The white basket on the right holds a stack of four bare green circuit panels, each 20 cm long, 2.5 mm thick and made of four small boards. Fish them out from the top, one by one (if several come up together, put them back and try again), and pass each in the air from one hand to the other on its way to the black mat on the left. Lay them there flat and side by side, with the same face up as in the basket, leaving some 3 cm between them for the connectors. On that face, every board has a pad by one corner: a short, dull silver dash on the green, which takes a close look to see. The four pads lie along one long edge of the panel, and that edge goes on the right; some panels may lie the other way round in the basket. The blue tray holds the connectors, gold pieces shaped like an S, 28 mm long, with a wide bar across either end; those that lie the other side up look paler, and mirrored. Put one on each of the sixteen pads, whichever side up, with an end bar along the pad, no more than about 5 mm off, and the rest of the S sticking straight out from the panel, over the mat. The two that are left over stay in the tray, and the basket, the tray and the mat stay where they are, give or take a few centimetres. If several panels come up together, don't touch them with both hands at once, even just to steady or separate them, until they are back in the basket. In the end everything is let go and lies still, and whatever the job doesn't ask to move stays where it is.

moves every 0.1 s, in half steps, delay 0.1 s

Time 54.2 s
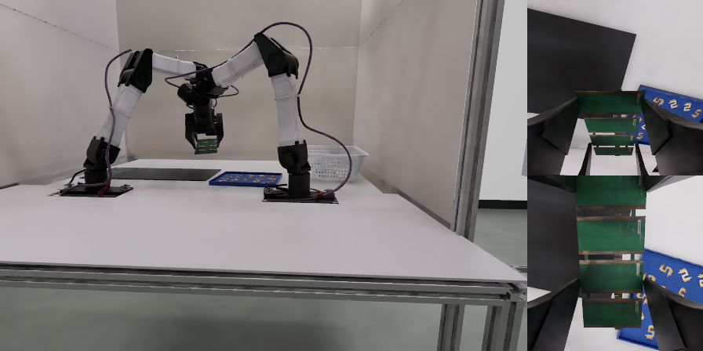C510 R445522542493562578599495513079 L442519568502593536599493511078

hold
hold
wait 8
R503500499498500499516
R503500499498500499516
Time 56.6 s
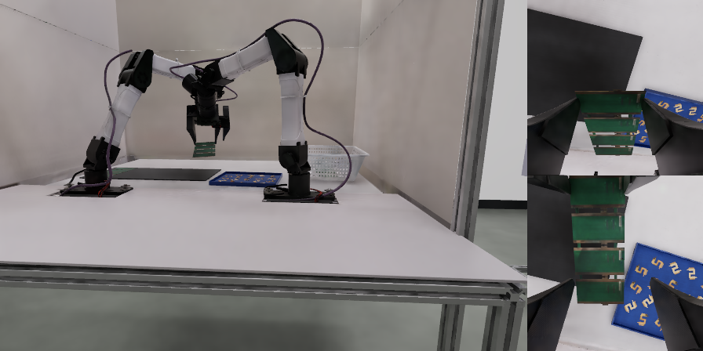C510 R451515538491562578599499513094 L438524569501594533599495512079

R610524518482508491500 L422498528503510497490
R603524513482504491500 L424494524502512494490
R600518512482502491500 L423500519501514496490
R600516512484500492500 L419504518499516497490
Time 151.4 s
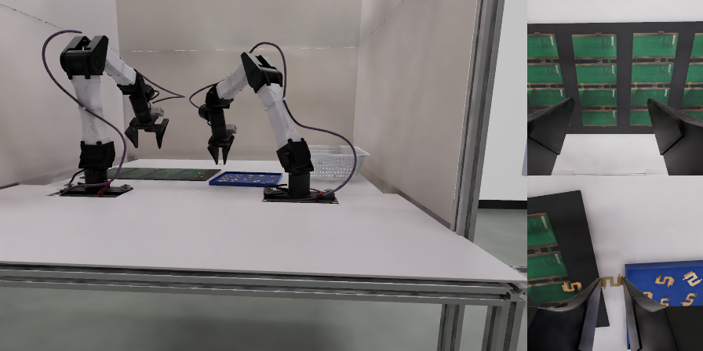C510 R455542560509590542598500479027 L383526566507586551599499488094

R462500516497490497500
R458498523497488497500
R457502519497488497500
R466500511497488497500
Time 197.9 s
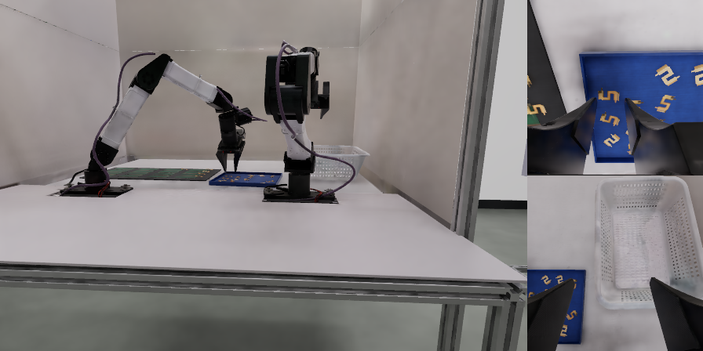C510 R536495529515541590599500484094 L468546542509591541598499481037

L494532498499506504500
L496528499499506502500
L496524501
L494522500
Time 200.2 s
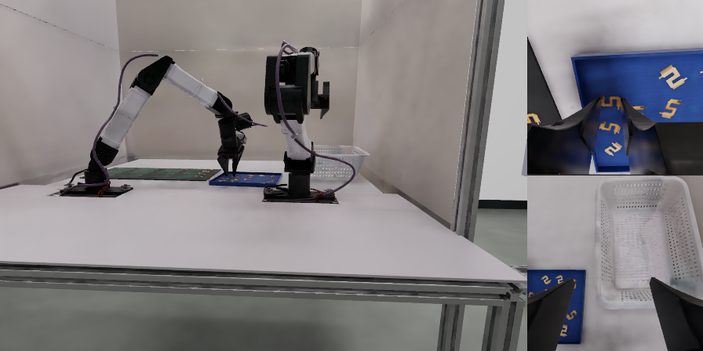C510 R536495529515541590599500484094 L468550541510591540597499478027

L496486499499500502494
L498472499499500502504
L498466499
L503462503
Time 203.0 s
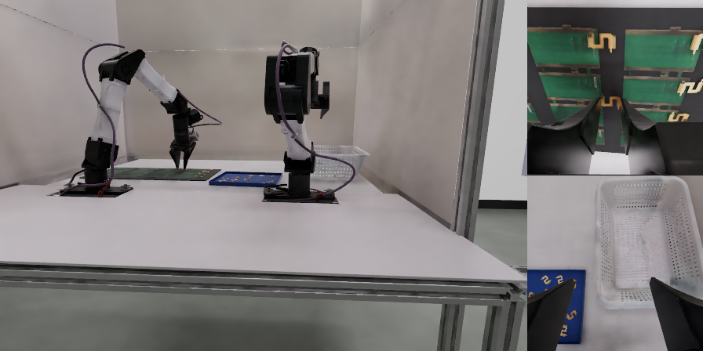C510 R536495529515541590599500484094 L416547564499594534599505490027

L502472524515504488500
L500474523515504488500
L498476525513504488500
L496480522512504489500
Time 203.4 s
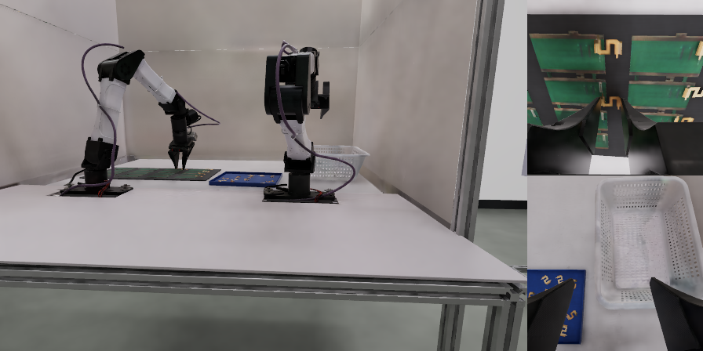C510 R536495529515541590599500484094 L414548565500594535599504490027

L499480521512504489500
L504478518512504489500
L507478515512504489500
L509474516512502489500
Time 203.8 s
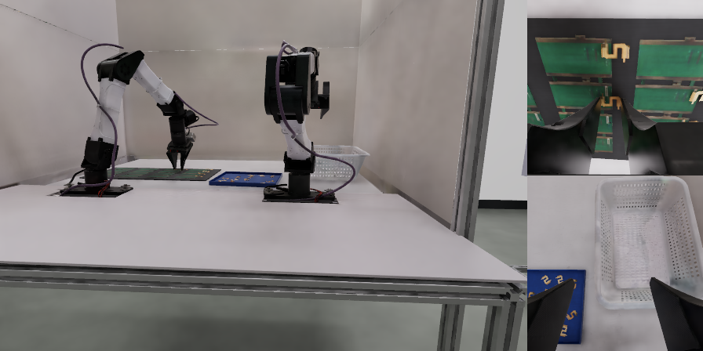C510 R536495529515541590599500484094 L413549566500594535599504490027

L508474513512502489500
L508474513512502489500
L508474513512502489500
L508474513512502491500
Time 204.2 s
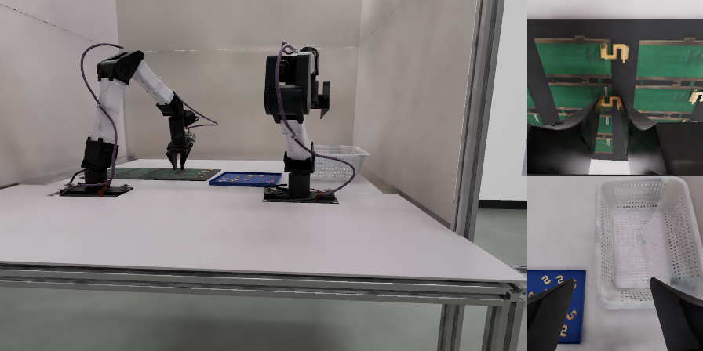C510 R536495529515541590599500484094 L413549566501593536599503489027

L508476513509502493500
L506486508506502496500
L503498503
hold
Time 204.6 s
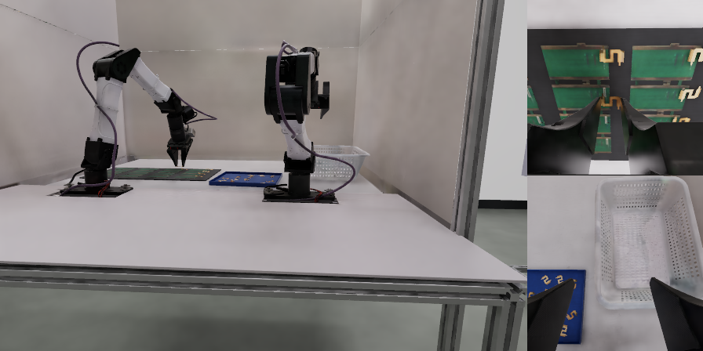C510 R536495529515541590599500484094 L414545568505591541599500489027

L499504497
L499504497
L499504497
L499504497
L499504497
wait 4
L499504497
L500506500
L500512500
L500518500
L502516501
L501520503
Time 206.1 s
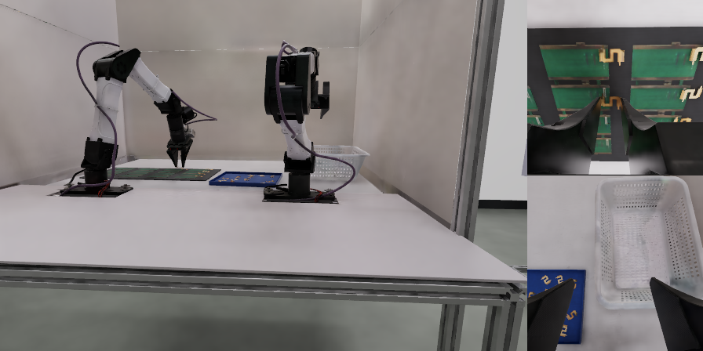C510 R536495529515541590599500484094 L414546568505591540599500488027

L502520505
L503520503
L503520503
L503520503
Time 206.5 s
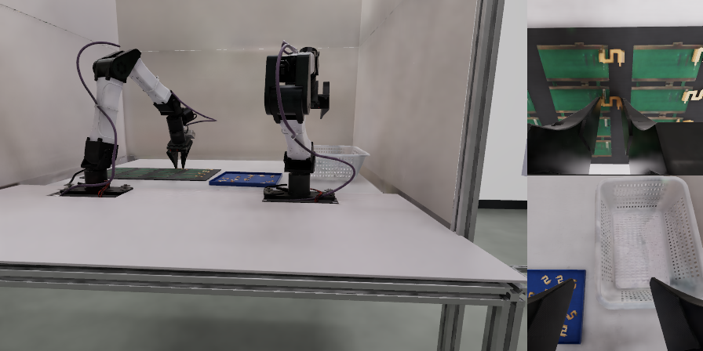C510 R536495529515541590599500484094 L414547568505591541599499488027

L503518503
L501518503
L502516501
L502514501
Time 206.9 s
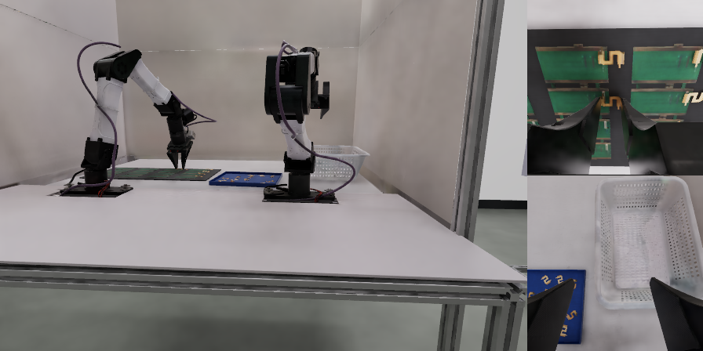C510 R536495529515541590599500484094 L414548568505591541599499488027

L502514501
L502514501
L502512501
L502506501
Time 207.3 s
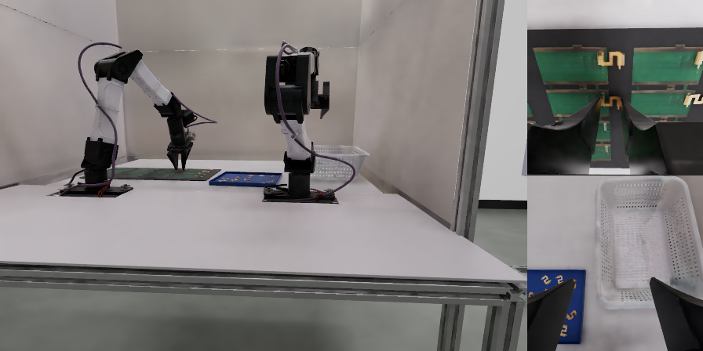C510 R536495529515541590599500484094 L414549568505591540599500488027

hold
hold
hold
L502498501500500500518
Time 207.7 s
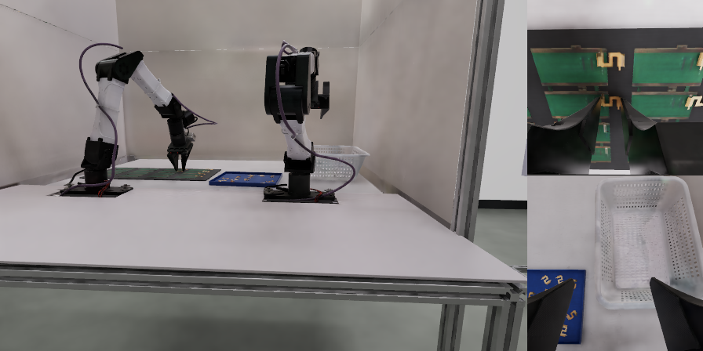C510 R536495529515541590599500484094 L414550568505592540599500488027

L502498501500500500518
L500498500500500500515
hold
hold
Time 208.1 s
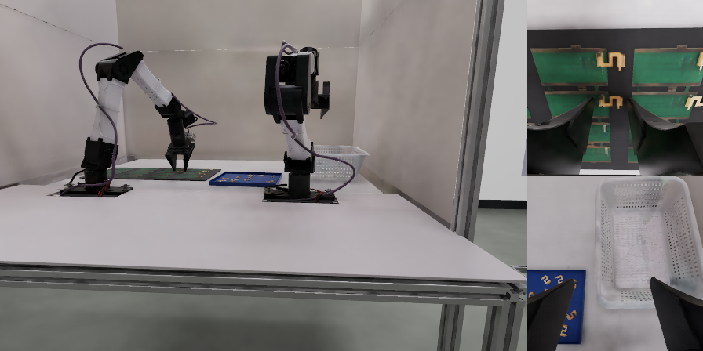C510 R536495529515541590599500484094 L414550568505592540599500488044

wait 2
L500484500
L500470500
L499466502
L502460505
L507452505
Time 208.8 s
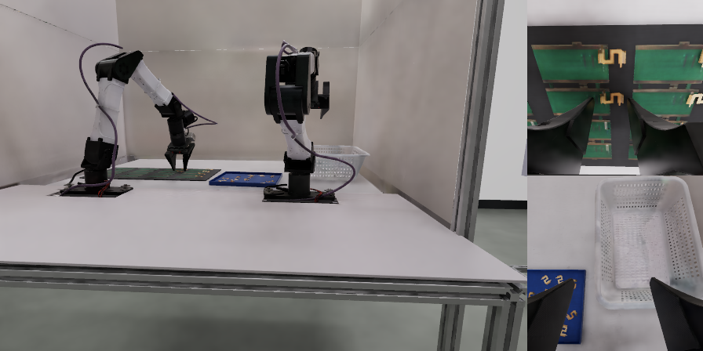C510 R536495529515541590599500484094 L413549568504592539599500488044

L508446501
L529444485505504498494
L550444471505508498494
L573448456506514496494
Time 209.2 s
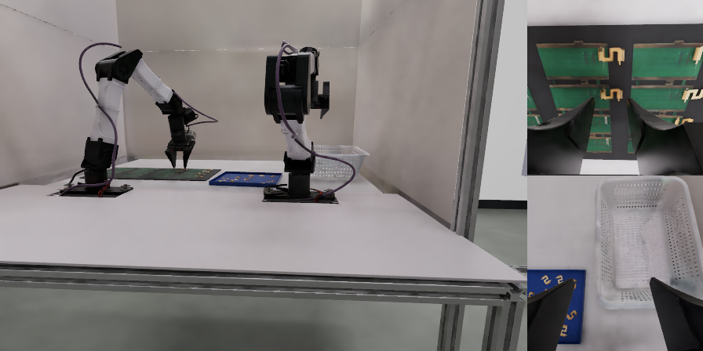C510 R536495529515541590599500484094 L415547567504593537599501487041

L581454450506514496500
L576458453508510496500
L572462453508508496500
L573462456510508497500
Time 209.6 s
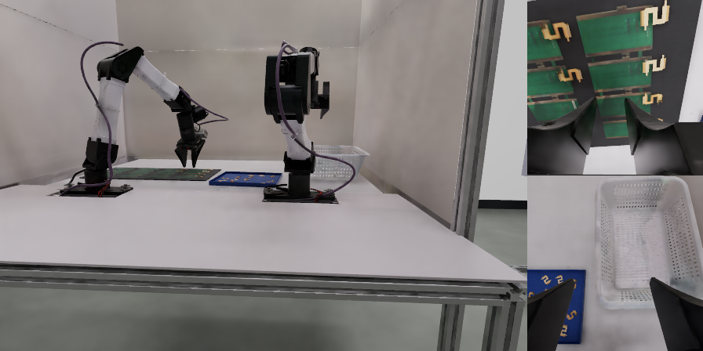C510 R536495529515541590599500484094 L427545558509593535597500476037

L572462458510508497500
L574464458510506497500
L574468458508506496500
L572476458507506498500
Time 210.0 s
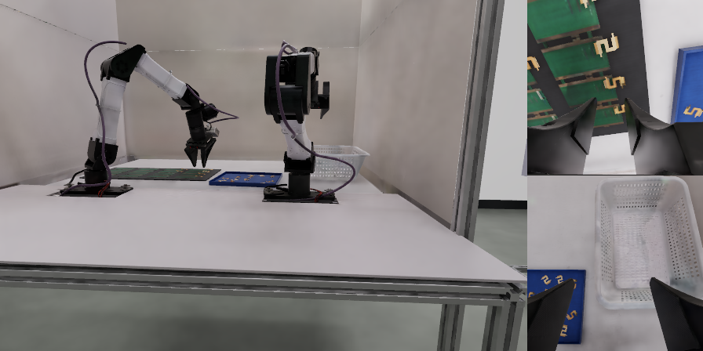C510 R536495529515541590599500484094 L439543549513592536595499468037

L571486455504506499500
L569496454503508503500
L569500454503508503500
L563502459503506503500
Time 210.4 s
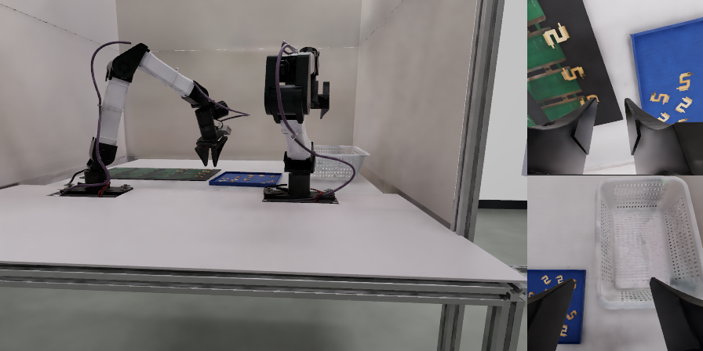C510 R536495529515541590599500484094 L451541541517592535592498461037

L554504466506504502500
L543504475506502502500
L534504482
L529500489506500500500
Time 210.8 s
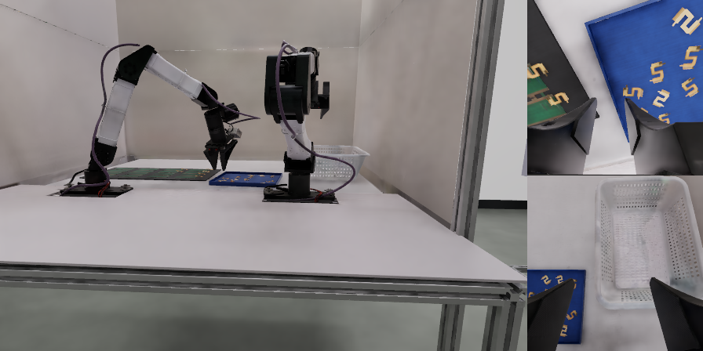C510 R536495529515541590599500484094 L459544534518592534590499455037

L523496495
L520496498
L521496501507498498500
L523498500507498498500
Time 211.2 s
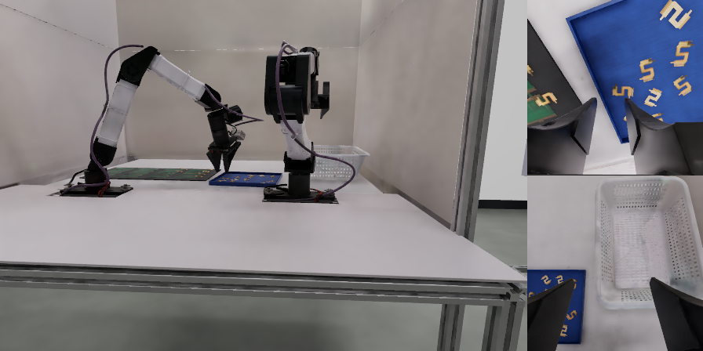C510 R536495529515541590599500484094 L462545532518592533589499454037

L522500497
L526498499505498498500
L523496502505498498500
L519492507506498496500
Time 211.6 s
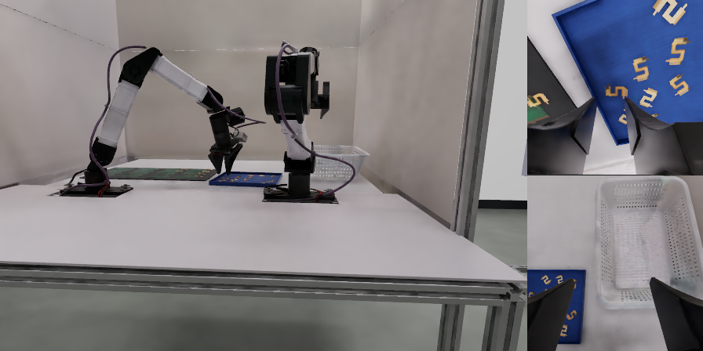C510 R536495529515541590599500484094 L464547530518593533588500453037

L514490507508498496500
L513490507508498496500
L511490506505498498500
L508490507505498498500
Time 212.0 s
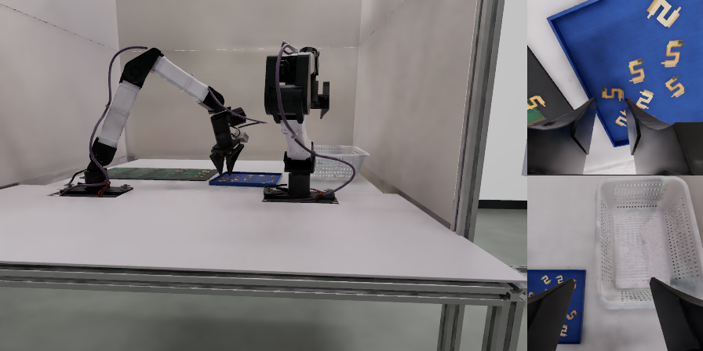C510 R536495529515541590599500484094 L465547530519592533588499453037

L508490507505496498500
L506492506
L505494504
L501498503
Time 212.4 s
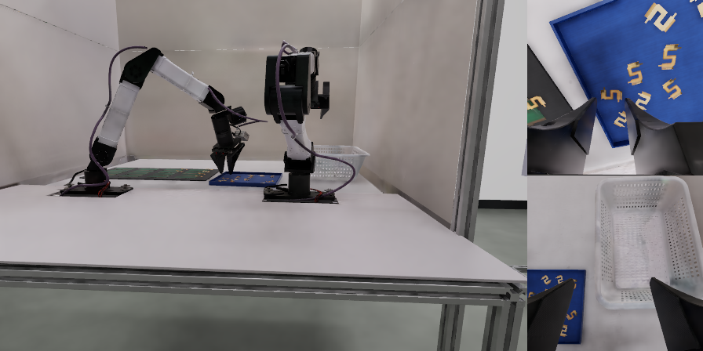C510 R536495529515541590599500484094 L466546531519592535589500454037

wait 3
L500502500
L500504500
L501510498
L499518497
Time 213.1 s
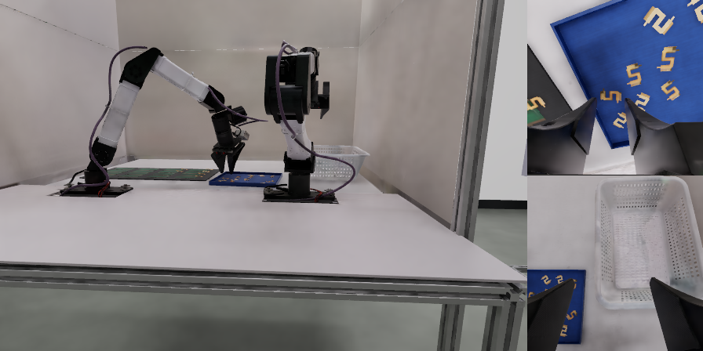C510 R536495529515541590599500484094 L466546531519591536589499454037

L497518497
L495524496
L490532492
L488532492498502506500
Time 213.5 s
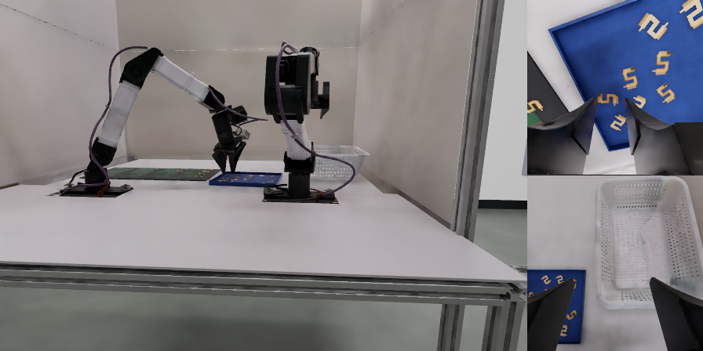C510 R536495529515541590599500484094 L468546532521590537589498454037

L486532491497502508500
L484532490497502508500
L484528490497502508500
L482526490497502508500
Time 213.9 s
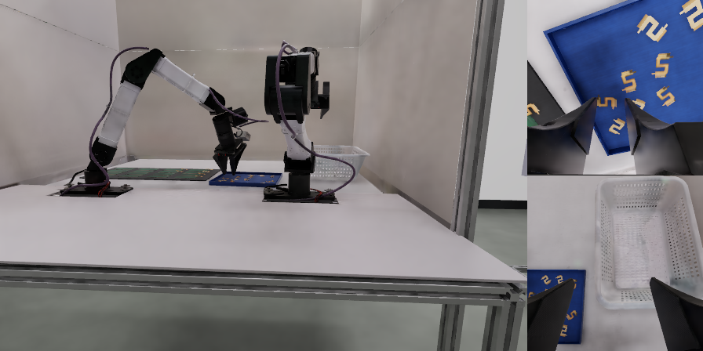C510 R536495529515541590599500484094 L468547532522590537589498454037

L482524491497502508500
L480524491497502508500
L480524491497502508500
L480524491497502508500
L484520492497502508500
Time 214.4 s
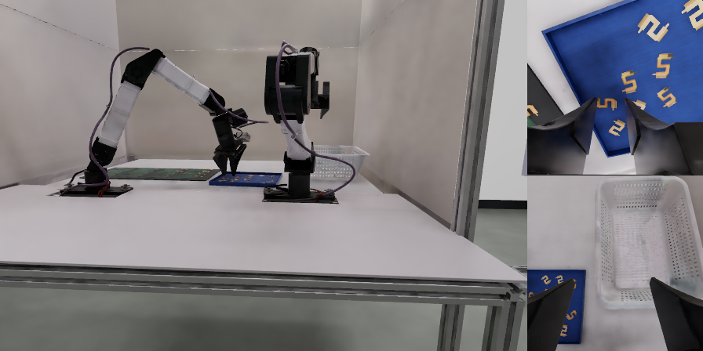C510 R536495529515541590599500484094 L467548531521591537589498454037

L491510495
L497506497
L497502497
hold
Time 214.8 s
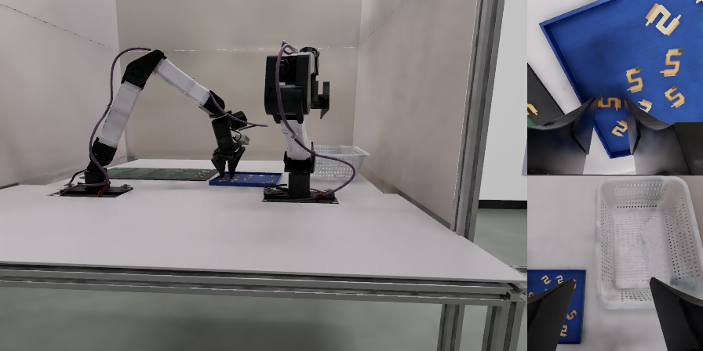C510 R536495529515541590599500484094 L466550531519591536589499454037

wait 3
L498500499500500500494
L497500501500500500494
L497500501500500500488
L497500501499500502488
L496500501499500502488
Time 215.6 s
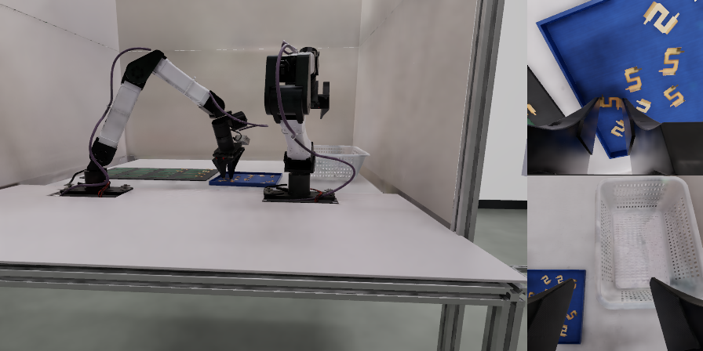C510 R536495529515541590599500484094 L466550530520591536589499454029

L496500501499500502488
L496500501499500502494
L496500501499500502494
L496486501499500502494
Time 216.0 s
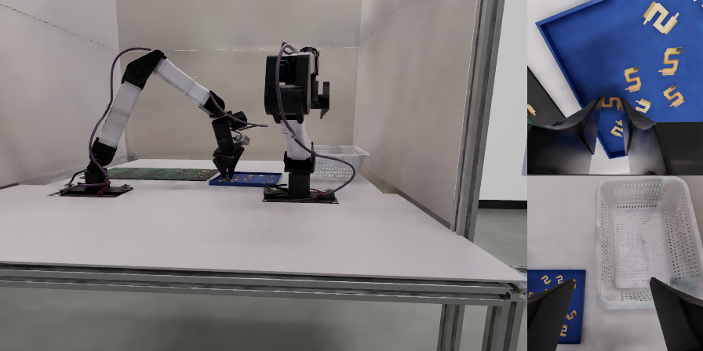C510 R536495529515541590599500484094 L467550530520591536589499454027

L496472501499500502504
L498466499
L500462500
L508450503
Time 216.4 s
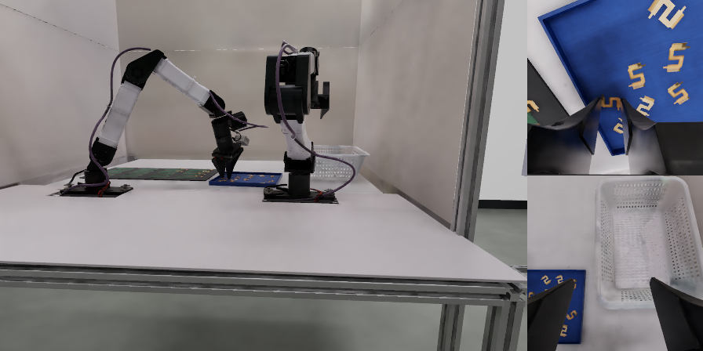C510 R536495529515541590599500484094 L465550530517592535589501454027

L514438507503500492500
L507430517504496489500
L496426524505494487500
L469430534505490487500
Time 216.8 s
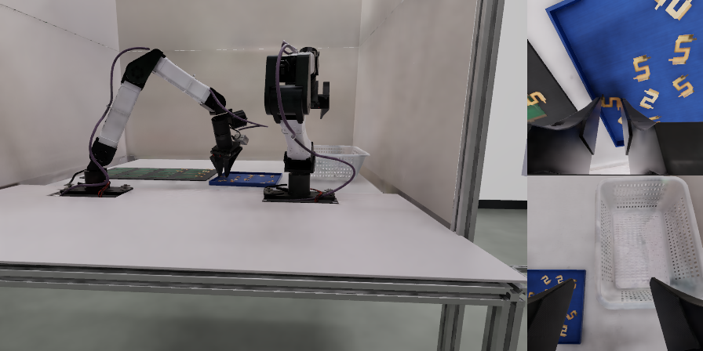C510 R536495529515541590599500484094 L463548529514593533588504453027

L450436546507484487500
L439450546505484487500
L430464543503484491500
L430472543503484491500
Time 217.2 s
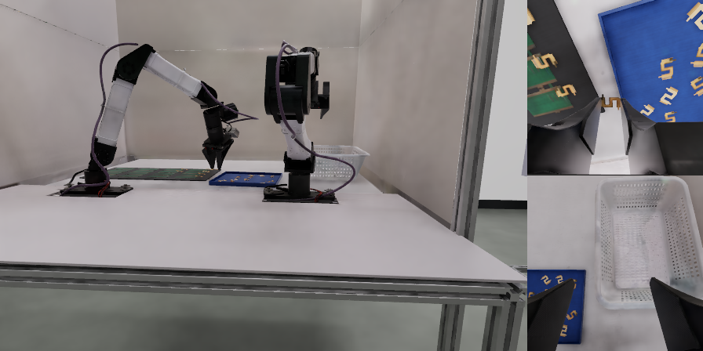C510 R536495529515541590599500484094 L454543535512593536592503460027

L433470544504484489500
L437470548507484487500
L440470551507486486500
L440472549507486486500
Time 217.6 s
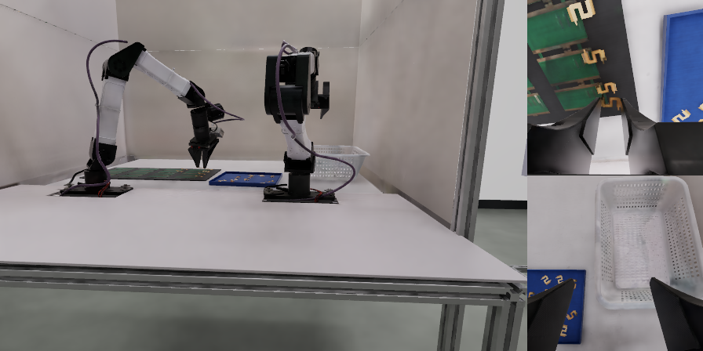C510 R536495529515541590599500484094 L440542540507593536595505469027

L440476549505486485500
L440478549505486485500
L443482548506488483500
L450488544508490484500
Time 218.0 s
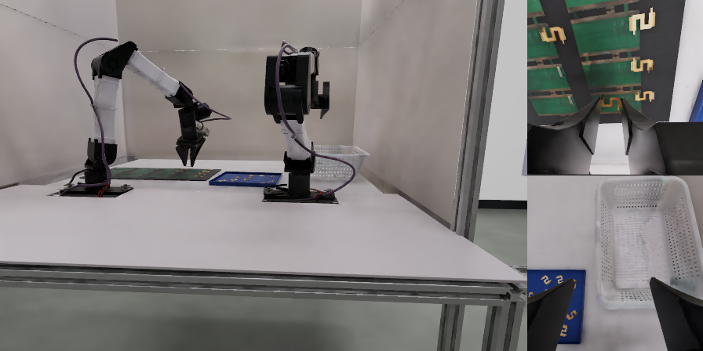C510 R536495529515541590599500484094 L426542547503593537598506479027

L463494540508492484500
L477494536508496484500
L488492534508498484500
L493490532510498484500
